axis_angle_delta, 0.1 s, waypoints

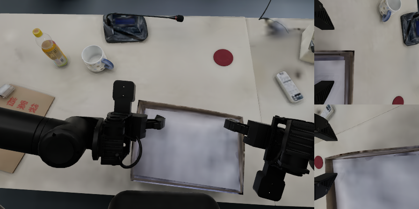R 302 -248 228, 38 -4 -93, 21 98 4, 75. L 337 69 205, 42 -5 -91, -10 -99 1, 108. Camera 149 -10 848, 33 4 -94, 2 -100 -3

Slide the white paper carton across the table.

right position: 0.0 0.2 -1.5; rotation: -0.42 0.00 0.91 2.6; gripper: 7.5
left position: -0.2 -0.1 -0.3; rotation: 0.63 0.04 -0.78 0.2; gripper: 10.7
